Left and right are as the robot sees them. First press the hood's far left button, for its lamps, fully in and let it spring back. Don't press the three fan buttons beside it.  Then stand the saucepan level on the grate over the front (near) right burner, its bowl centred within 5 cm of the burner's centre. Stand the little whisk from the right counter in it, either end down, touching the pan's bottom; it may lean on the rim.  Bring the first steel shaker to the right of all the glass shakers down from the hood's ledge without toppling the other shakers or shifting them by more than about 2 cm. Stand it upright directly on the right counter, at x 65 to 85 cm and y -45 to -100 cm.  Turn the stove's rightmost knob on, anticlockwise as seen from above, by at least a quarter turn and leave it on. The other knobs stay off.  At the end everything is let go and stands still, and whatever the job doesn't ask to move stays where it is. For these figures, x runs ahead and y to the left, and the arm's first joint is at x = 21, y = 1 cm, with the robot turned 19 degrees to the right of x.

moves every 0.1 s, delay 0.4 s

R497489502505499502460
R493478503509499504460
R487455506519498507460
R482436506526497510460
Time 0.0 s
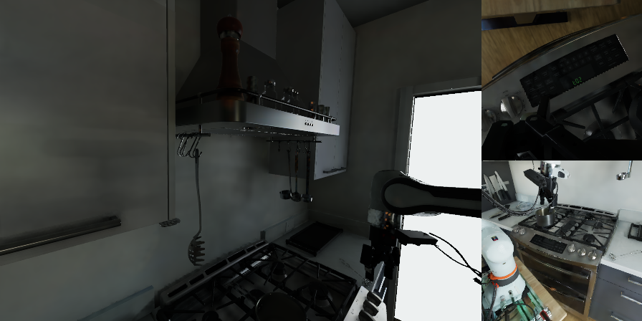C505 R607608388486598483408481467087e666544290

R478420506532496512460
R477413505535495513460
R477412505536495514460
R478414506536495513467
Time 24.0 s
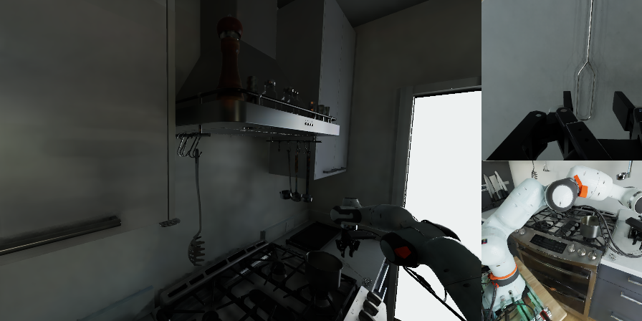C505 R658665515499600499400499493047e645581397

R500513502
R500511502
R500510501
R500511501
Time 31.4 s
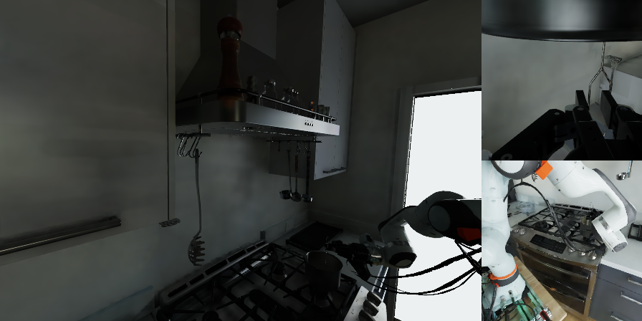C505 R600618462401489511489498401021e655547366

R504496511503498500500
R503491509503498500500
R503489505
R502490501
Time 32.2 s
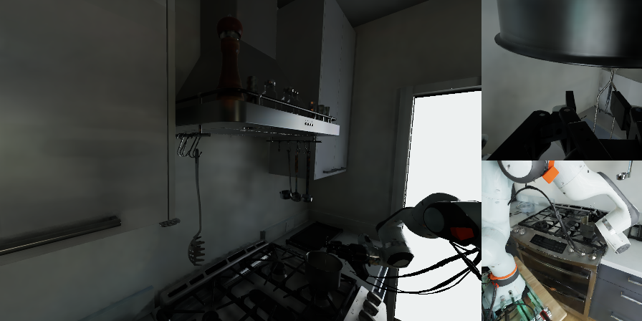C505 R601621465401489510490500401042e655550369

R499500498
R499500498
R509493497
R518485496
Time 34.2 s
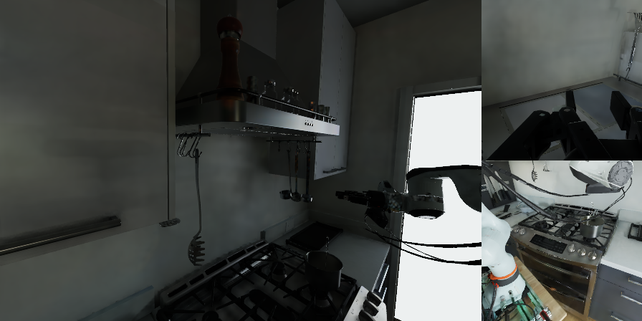C505 R605554454404494527473500404042e648535320

R492408489500512500500
R492409489499512499500
R493409490499512499500
R494408491499511499500
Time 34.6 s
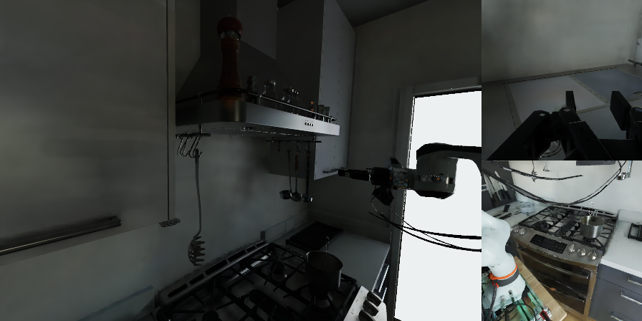C505 R602525447408496539461499408042e644538304

R494407492499511499500
R496406494500512499500
R491409500500511500500
R485412505500510500500
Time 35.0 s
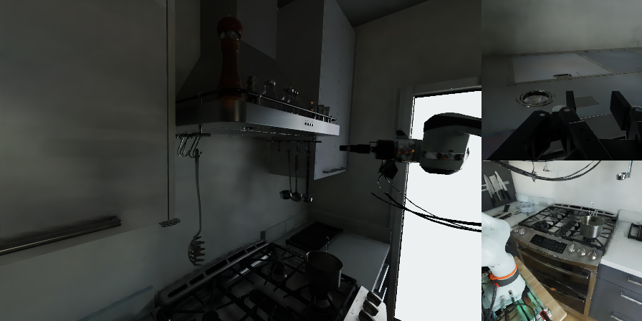C505 R598499442413498549451499413042e642539298

R476428516500507501500
R470442525500504501500
R474458528500502502500
R481467528
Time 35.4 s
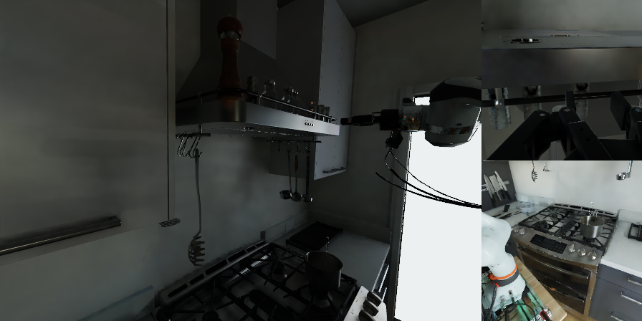C505 R595476436417500556444500417042e640540298

R492475522501501503500
R500480515501501503500
R504484509502502503500
R505486506502502502500
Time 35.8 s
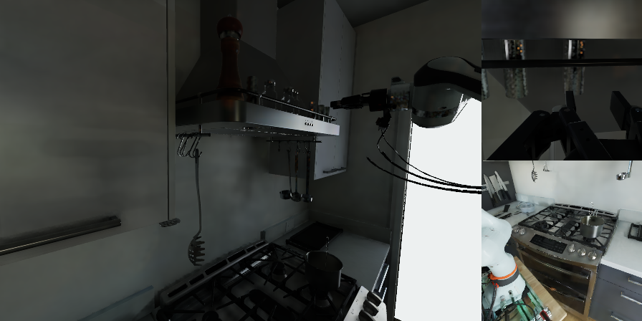C505 R584460438420502560440500420042e638537308

R504488504501502502500
R504489504
R503492505
R502495505
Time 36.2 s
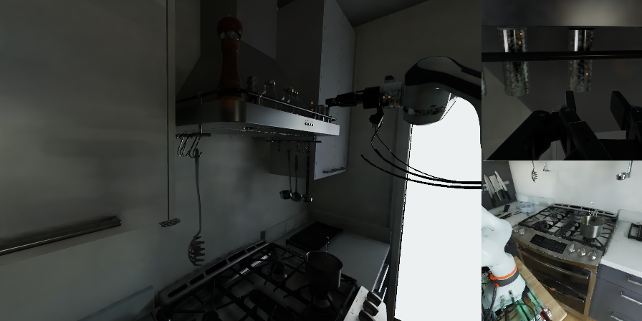C505 R582457442420501560440500420042e639536314

R501498503
hold
hold
hold
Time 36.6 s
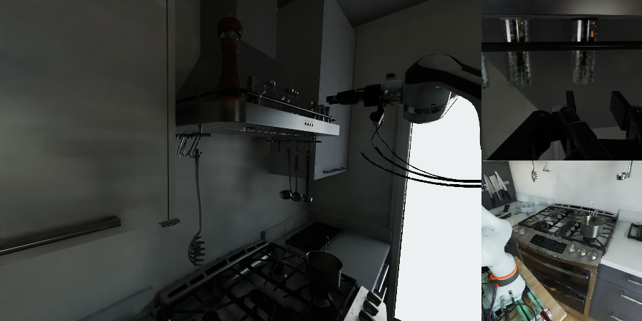C505 R583455442421500561439499421042e639536315

hold
hold
hold
hold
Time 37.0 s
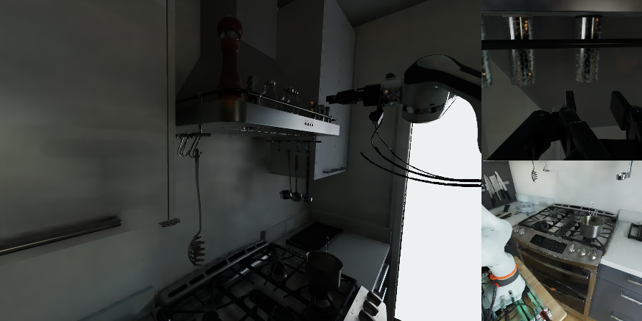C505 R583454443421499561439499421042e639536316

R493504505
R486507511
R480509515
R478509518
R481507518
R483503516
R484499515
R484497514
R485496512
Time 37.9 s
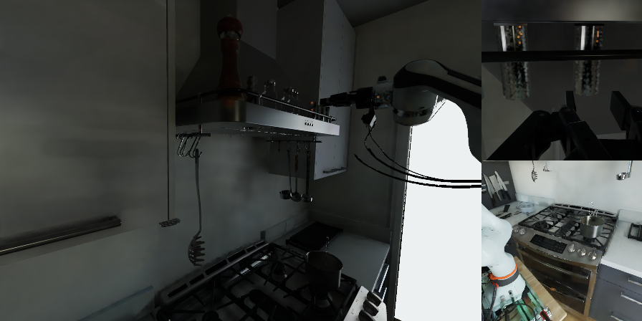C505 R578457446421500562438499421042e638536318

R486496511
R491497508
R494497505
R497497503
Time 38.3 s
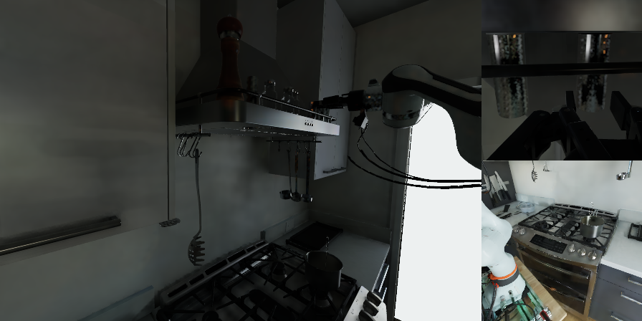C505 R574458450422500562438499422042e638536321

R498498501
R498498501
R497499501
R497499501
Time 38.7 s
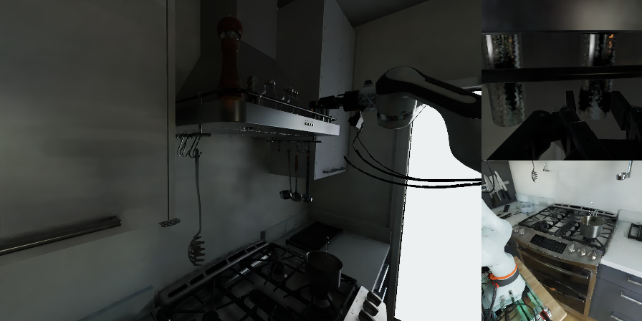C505 R571458453421500562438499421042e638536324

R498500501
hold
hold
hold
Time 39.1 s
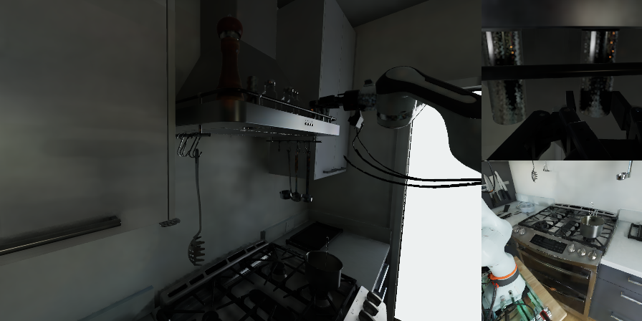C505 R571457453421500562438499421042e638536325

hold
hold
hold
hold
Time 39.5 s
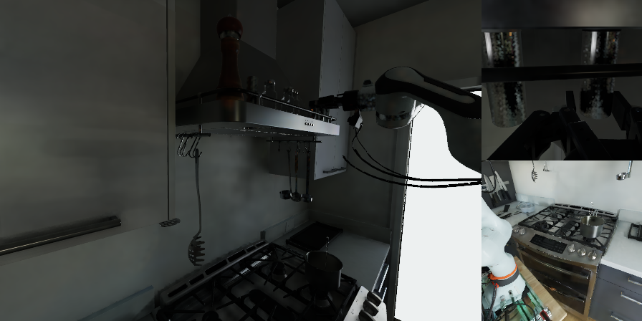C505 R571457453421500561439499421042e638536326

hold
R501500500501500500460
R500501500501500500460
R500501500501500500462
R500501500500500500468
R500501500500500499468
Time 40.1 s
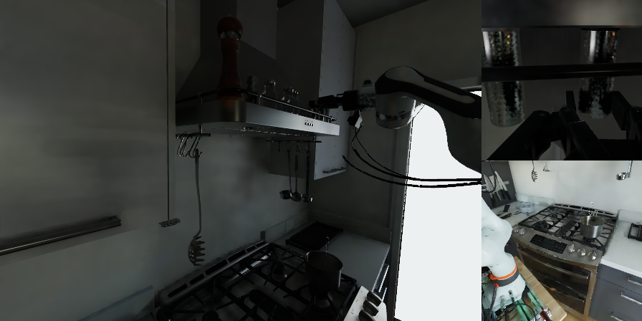C505 R571457453421499561439499421040e638536326

R500501500500500499468
hold
hold
hold
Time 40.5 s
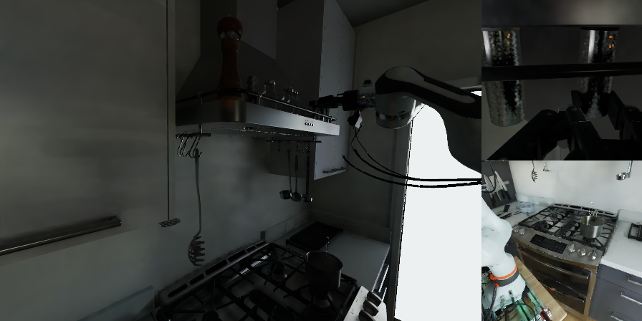C505 R571457453421499561439499421032e639536326

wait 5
R501489499501500501490
R502477498502500502490
R505462496502499504490
R506451494502499506490
R522458483501499506490
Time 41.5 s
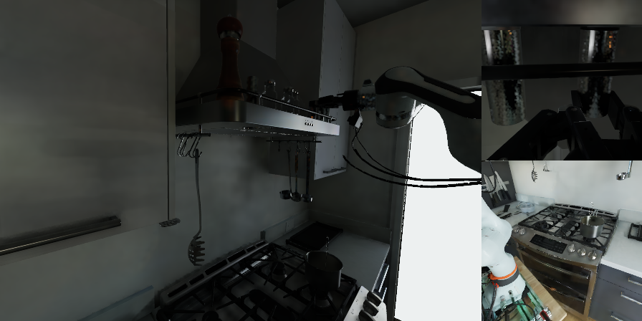C505 R571457453421500561439500421032e639536326

R537469472501499505490
R553485463500500504490
R562496456
R562523470499502501490
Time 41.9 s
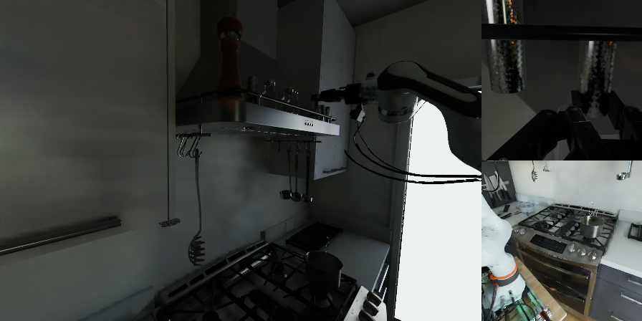C505 R573449451422497562437502422032e639536328

R559547486
R551570508499502501490
R545584522499502501490
R540590529
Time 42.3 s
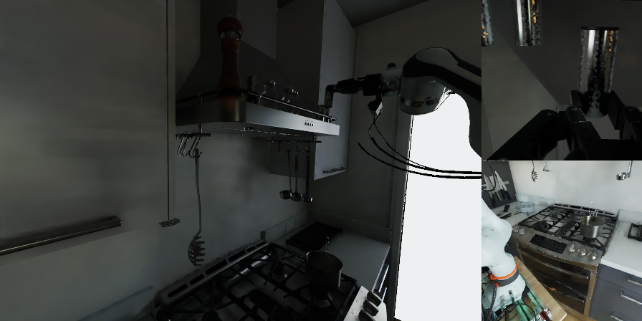C505 R587443444422494562438501422032e641535324

R539589530499501501490
R539586528
R540582527500502502490
R539580525
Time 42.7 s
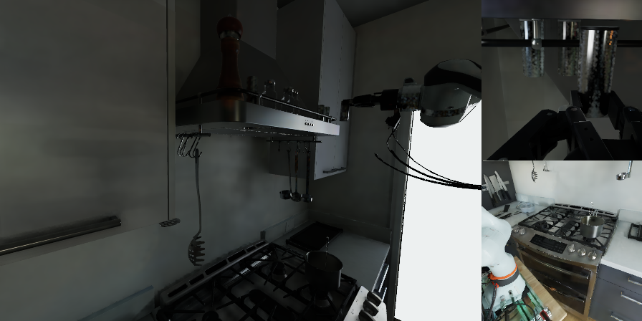C505 R602456446424496564436501424032e642536313

R538578525
R538576526502501502490
R538575529
R538575532501501502490
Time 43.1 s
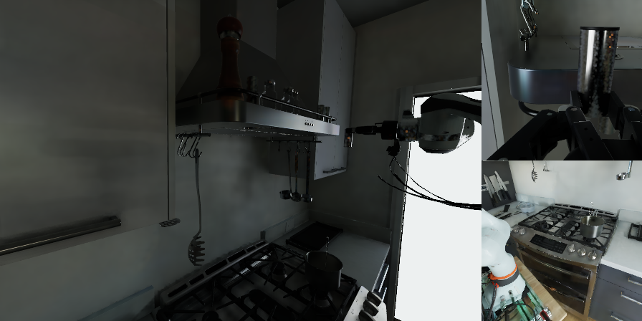C505 R616486460425499566434500425032e645536311

R538574534
R538573535501501502490
R538572536502501502490
R538571537502502502490
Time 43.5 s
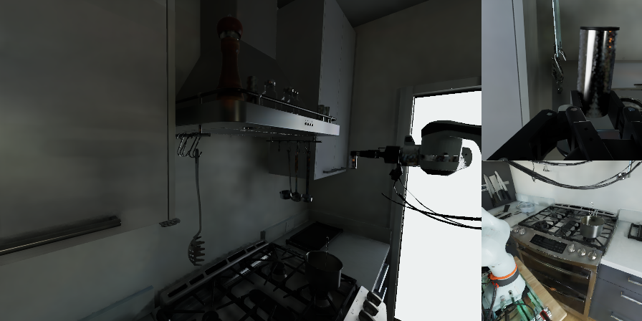C505 R629511470426500568432500426032e647536313

R539571538502502502490
R539571539502502502490
R539572539503502502490
R537573538503502502490
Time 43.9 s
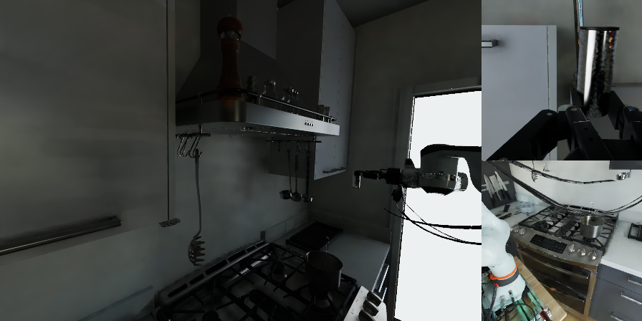C505 R641536481427501569431499427032e650535323

R536574538503502502490
R533576536503502502490
R532577535503502502490
R528579532503501502490
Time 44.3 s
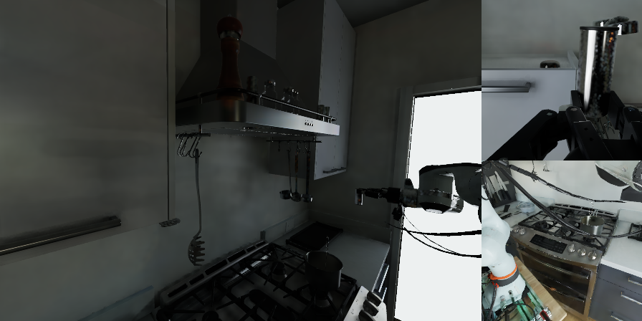C505 R653560491428502570430499428032e654537337

R525580530503501502490
R521582527503501502490
R518584525503502502490
R515584522504502502490
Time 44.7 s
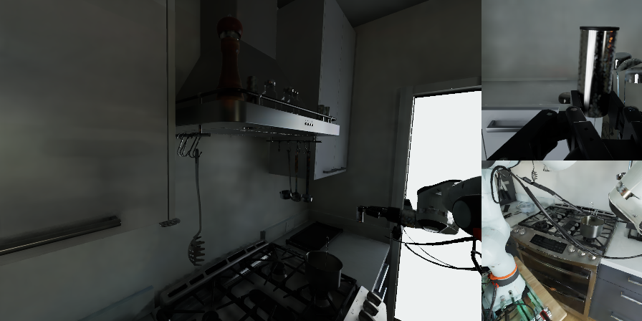C505 R660584498429502571429499429032e657540351

R513584520504501502490
R512578519504501502490
R511572518504501502490
R511559518504502502490
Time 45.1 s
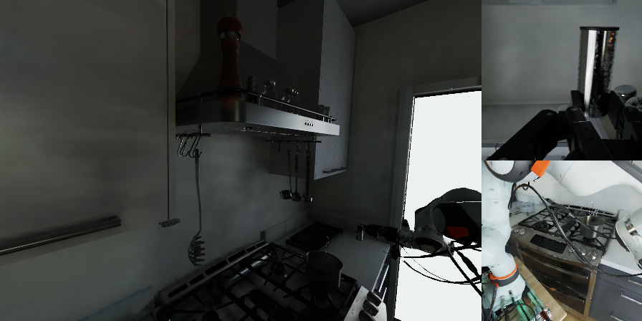C505 R666615505429503571429498429032e662551369

R510549517504502502490
R509534515504502502490
R508523514504502502490
R508512512504502502490
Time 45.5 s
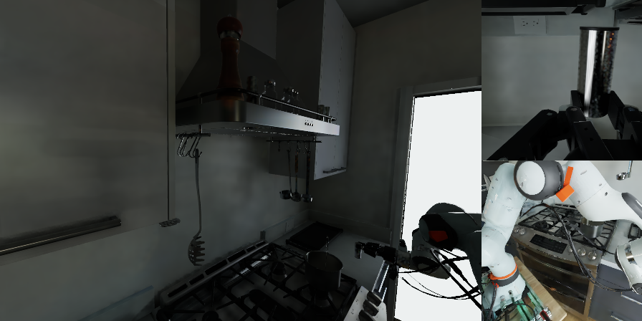C505 R667642507429503570430498429032e666563382

R508506510504502502490
R508504509503503502490
R508507507503503501490
R507507506502503501490
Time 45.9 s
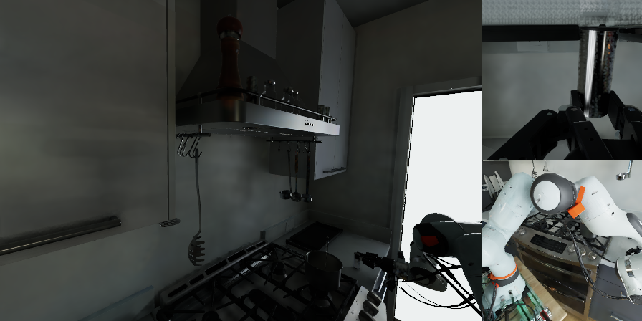C505 R668656509428503570430498428032e668572389

R507507505502503501490
R507507505501503501490
R506507505501503501490
R506507505501504501490
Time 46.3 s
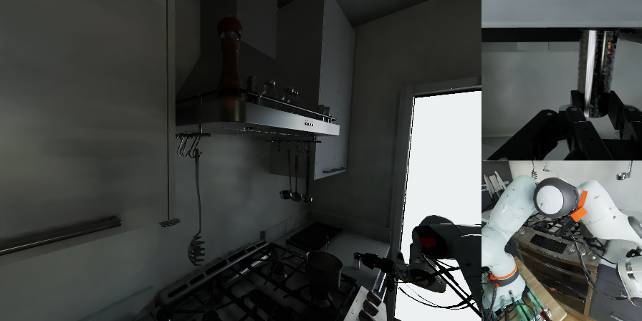C505 R668657510428501569431499428032e669574390

R506507505501504501490
R506507504501503500490
R505507503
R504507502
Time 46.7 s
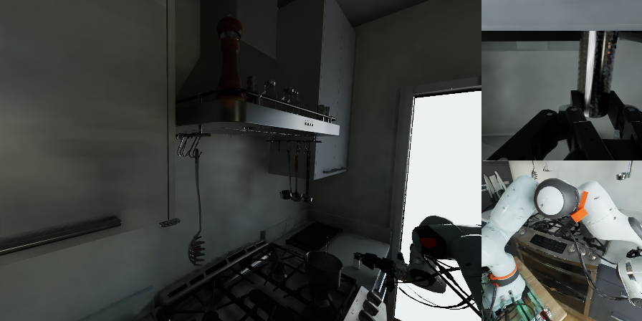C505 R668657510428500569431499428032e669575390

R504507502499502499514
R504507501499502499514
R504507501499502499514
R503503501500501499508
